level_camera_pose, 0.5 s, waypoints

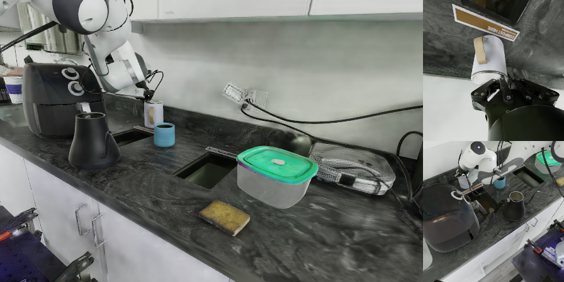R -317 212 1071, 12 77 62, -98 0 19, 12. Camera 336, 3 35 94, 100 -8 0
R421553518512577562402500519012

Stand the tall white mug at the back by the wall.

R420555518512576563402501518005
